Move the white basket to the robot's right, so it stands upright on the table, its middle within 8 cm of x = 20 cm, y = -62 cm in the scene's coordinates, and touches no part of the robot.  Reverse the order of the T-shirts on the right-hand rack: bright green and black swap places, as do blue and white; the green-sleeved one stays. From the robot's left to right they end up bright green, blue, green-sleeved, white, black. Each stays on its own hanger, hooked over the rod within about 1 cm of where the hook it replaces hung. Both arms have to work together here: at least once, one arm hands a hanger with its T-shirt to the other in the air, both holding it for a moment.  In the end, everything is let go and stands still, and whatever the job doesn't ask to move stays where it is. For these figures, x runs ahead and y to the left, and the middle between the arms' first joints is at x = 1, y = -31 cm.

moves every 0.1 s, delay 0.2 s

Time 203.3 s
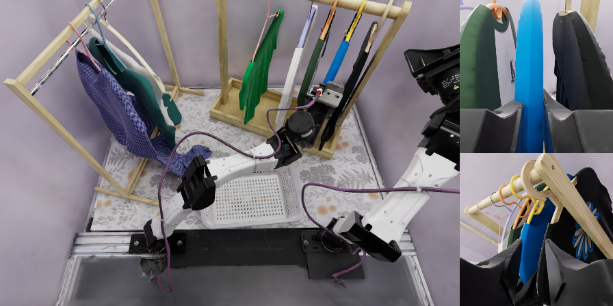C559 R604594374500494600576565504029 L569631389540464585591501458013

L499497500
hold
L500502501
L501503501
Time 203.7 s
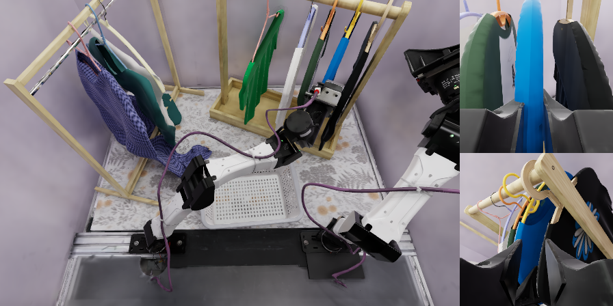C559 R604594374500494600576565504029 L569629388539462584591500458013

L501504501
L501504501
L501504501
L501504501
L501504501
L501503501
L500501500
L498498499499500502490
L497495498
L496493497
L495490496
L495489495499500502490
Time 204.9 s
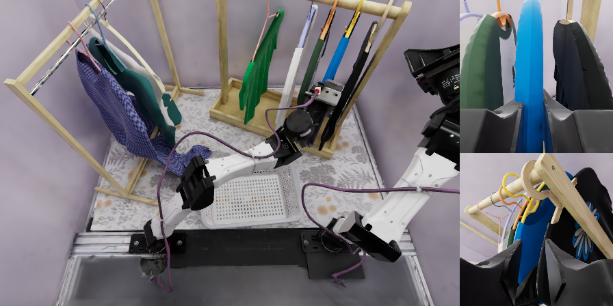C559 R604594374500494600576565504029 L568628388539463584591500458013

L496489494
L497490493
L497489492
L497487491
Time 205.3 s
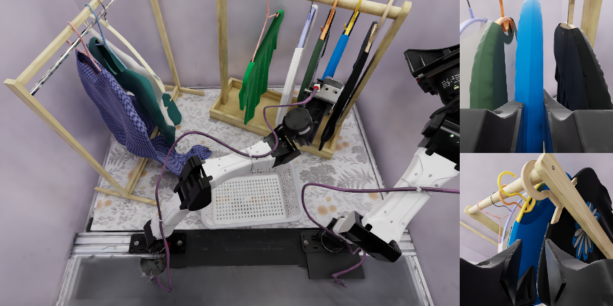C559 R604594374500494600576565504029 L567625387539463584591501458013

L496487490
L495487490
L495490489
L496494490
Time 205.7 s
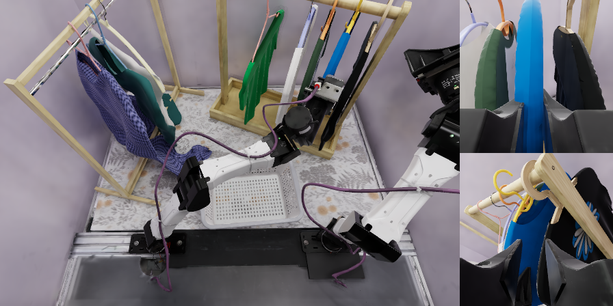C559 R604594374500494600576565504029 L566622385540464584591500458013

L496497488
L496501488498499504490
L495500486497500505490
L495500486496500505490
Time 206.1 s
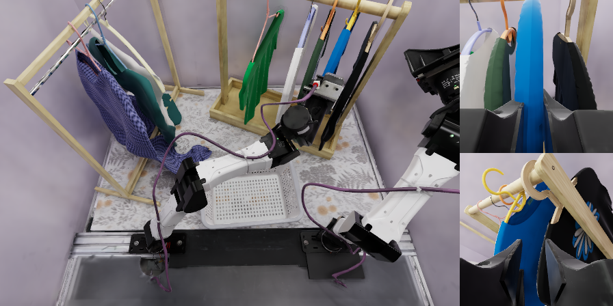C559 R604594374500494600576565504029 L565619383539463584591499458013

L495501487496500505490
L498503491496500504490
L499504492496500504490
L499505492496500503490
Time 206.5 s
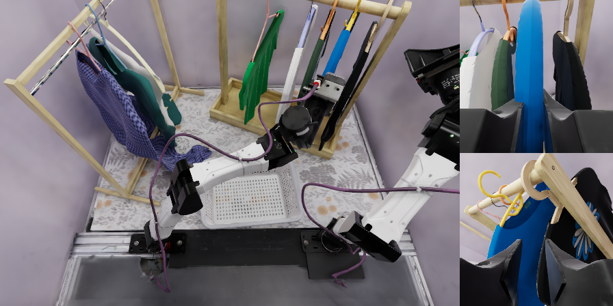C559 R604594374500494600576565504029 L562617379540467585591501458013

L499505492496500503490
L499503491495500503490
L500504493496500503490
L501506496497500502490
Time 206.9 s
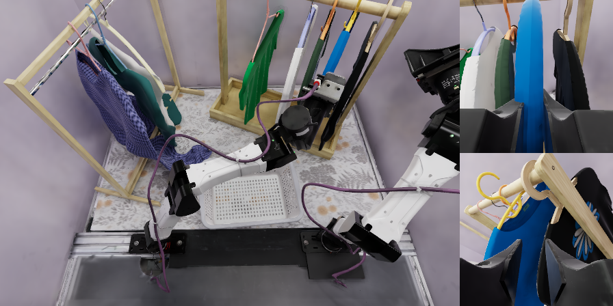C559 R604594374500494600576565504029 L561616377540469586591501458013

L502506498
L502505498
L502505498
L502505498
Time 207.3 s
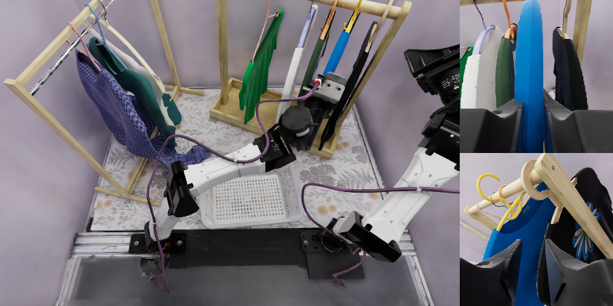C559 R604594374500494600576565504029 L561616376540470586591502458013

L502505498
L502504499
L501503500
L500502500
hold
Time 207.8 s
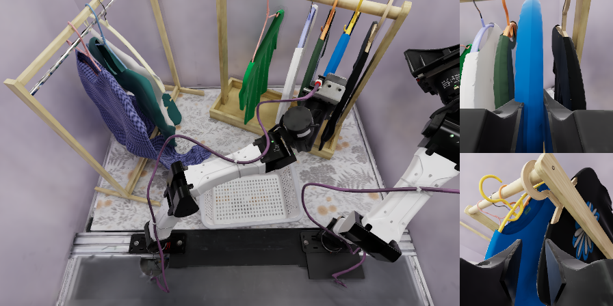C559 R604594374500494600576565504029 L562617376541471587591502458013

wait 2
L496499494498499501490
L493498487496498502490
L489495479495498502490
L487493475494498502490
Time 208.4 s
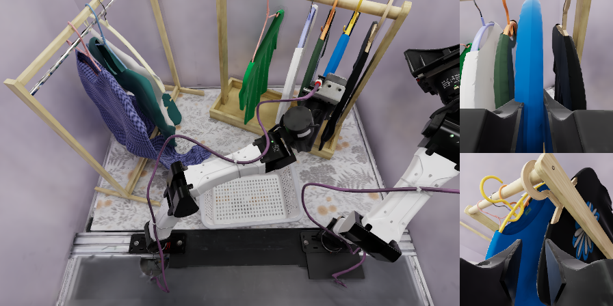C559 R604594374500494600576565504029 L561617375540473588591502459013

L484491469493498502490
L482493467492497503490
L486499475493497504490
L485498474494498505490
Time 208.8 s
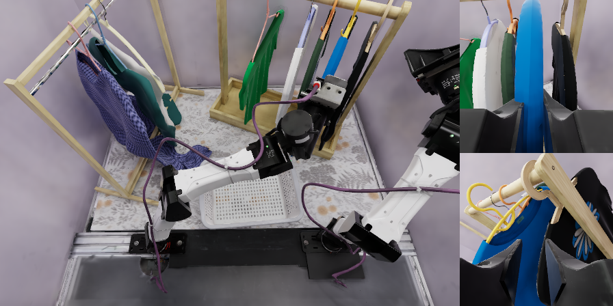C559 R604594374500494600576565504029 L557613366540477589591500459013

L483496474494499505490
L481492468494499505490
L484491475495499503490
L482488473496501502490
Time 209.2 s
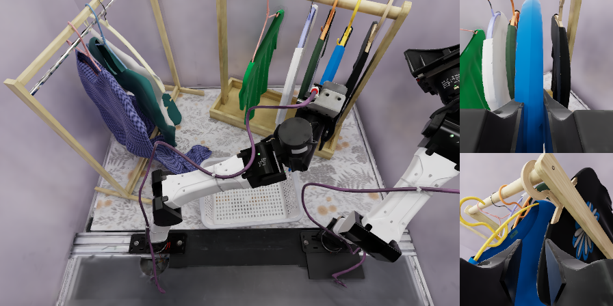C559 R604594374500494600576565504029 L552611355540484590591501459013

L481491474496501503490
L478493471496502505490
L484495477497501505490
L483494476498503504490
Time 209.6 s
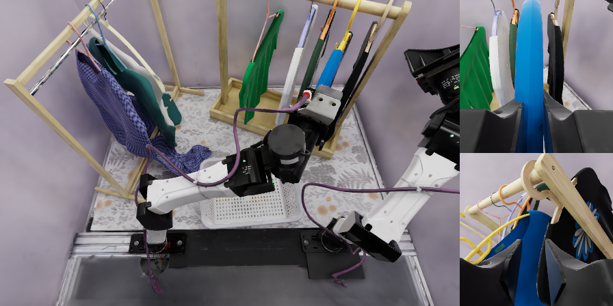C559 R604594374500494600576565504029 L545605345543487589590499457013

L481494476498504504490
L478494473497505506490
L484498479498503506490
L483498480498505506490
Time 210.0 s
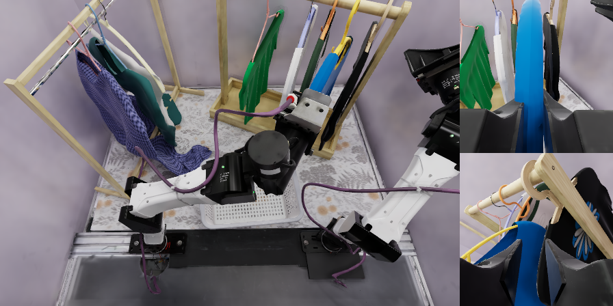C559 R604594374500494600576565504029 L539600337547488587588498452013

L482500480499507507490
L478499477499509507490
L484500481499508506490
L481497483500511505490
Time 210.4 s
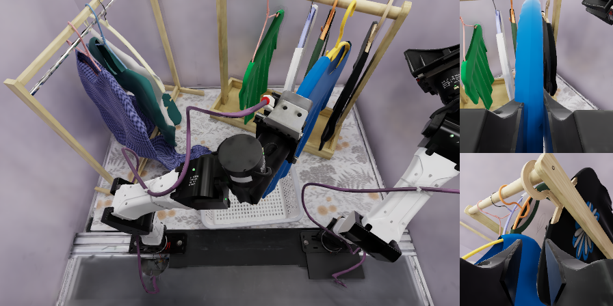C559 R604594374500494600576565504029 L530595329553491584584498446013

L481498484500514506490
L486502486501515507490
L483502486501519507490
L481502487501523507490
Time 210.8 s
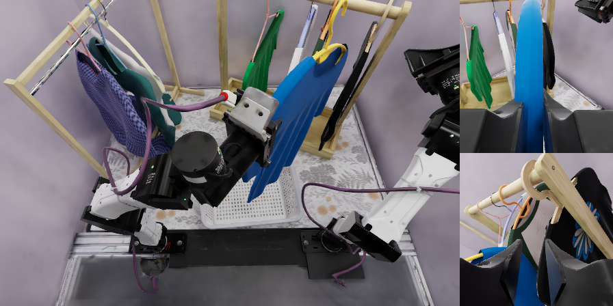C559 R604594374500494600576565504029 L520590325560491579579497439013

L489506489501520507490
L488507495501520507490
L488509498501520507490
L490511502502520507490
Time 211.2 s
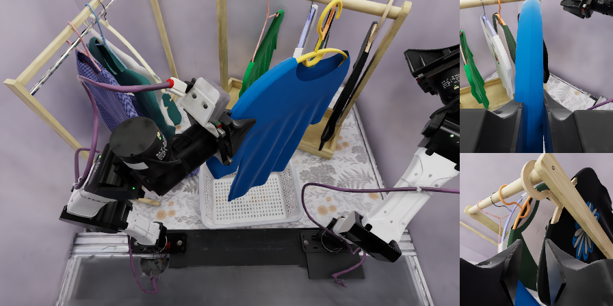C559 R604594374500494600576565504029 L507586323574490566566497425013

L490511501501519507490
L495510499501519505490
L501512498500519506490
L507512499499518506490
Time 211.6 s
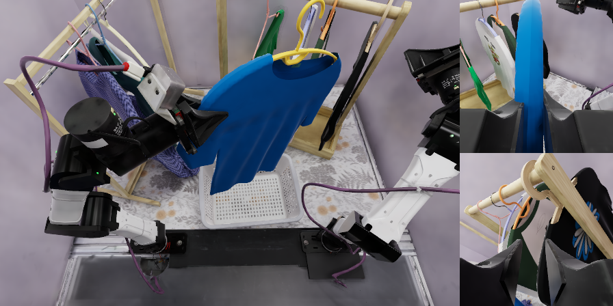C559 R604594374500494600576565504029 L495586326581490557558499418013

L510513500499517506490
L510511501498517505490
L506508502498516503490
L502505502498515502490
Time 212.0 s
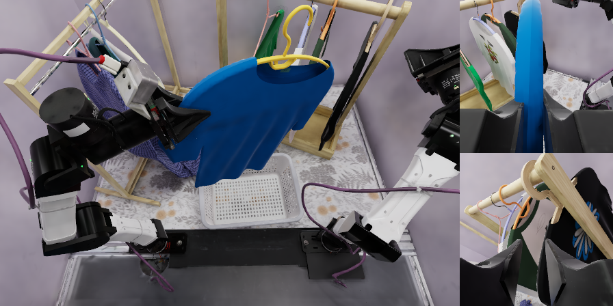C559 R604594374500494600576565504029 L489587327586492550550501413013

L501504502498514502490
L502505504498514502490
L501506507497513503490
L497505510497511503490
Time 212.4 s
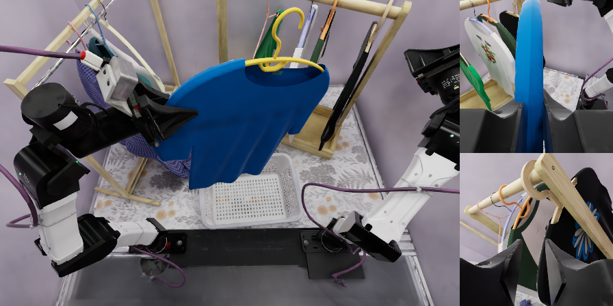C559 R604594374500494600576565504029 L483586327589491545545501411013

L494504513496510502490
L490502517496507502490
L485500519496505502490
L480499525497498502490
